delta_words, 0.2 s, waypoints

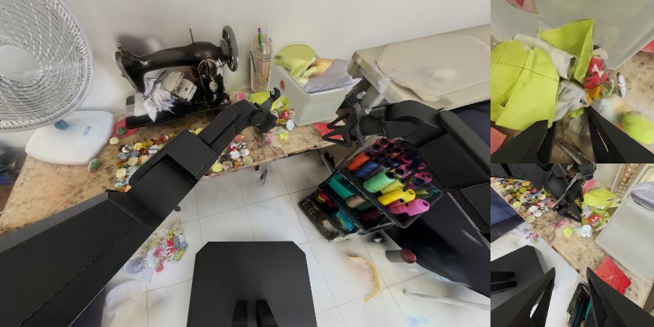R 257 395 340, -64 68 36, 49 0 87, 49. L 96 484 469, 54 71 46, 65 0 -76, 43. Base. Camera 500, 0 87 50, 100 0 0

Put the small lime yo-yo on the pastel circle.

R right 2 tipaway 0 open 1 L up 2 away 1 tipaway 0 open 1 B500500500
